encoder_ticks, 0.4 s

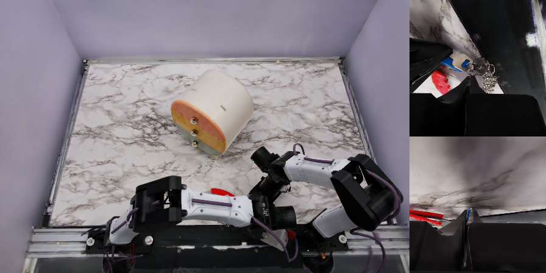R joints 36 85 33 -38 -23 81, 93 -111 10, -24 31 -92, -71 -70 -5, 4. L joints -88 119 89 -54 -8 29, 60 -76 37, 15 -8 -98, -88 44 -18, 2. Camera -164 38 965, 49 0 -87, -1 -100 0
2457,3020,2423,1617,1791,2973,4,1047,3408,3059,1432,1955,2377,2

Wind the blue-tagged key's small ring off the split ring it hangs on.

2448,2991,2429,1667,1793,2833,0,1055,3511,3183,1284,1922,2374,0
